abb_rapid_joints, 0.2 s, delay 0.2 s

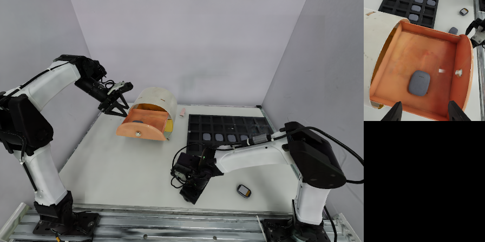R joints 71 110 69 -39 2 14, 124 -41 31, 8 16 -98, -84 54 2, 65. L joints -7 106 110 -85 42 69, 349 246 267, 4 -67 -74, -99 -14 8, 58. Camera -174 2 672, 75 1 -66, 2 -100 2
T_ROB_R: MoveAbsJ [71.4,110.1,69.5,-39.0,1.6,14.2], vmax, fine, tool0;
T_ROB_R: g_MoveTo 65.5;
T_ROB_L: MoveAbsJ [-6.7,106.1,110.2,-84.8,41.9,69.1], vmax, fine, tool0;
T_ROB_L: g_MoveTo 58.3;

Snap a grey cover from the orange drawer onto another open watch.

T_ROB_R: MoveAbsJ [71.2,110.6,70.4,-40.2,3.5,15.8], vmax, fine, tool0;
T_ROB_R: g_MoveTo 66.7;
T_ROB_L: MoveAbsJ [-8.6,110.9,109.3,-83.1,40.9,79.3], vmax, fine, tool0;
T_ROB_L: g_MoveTo 58.2;
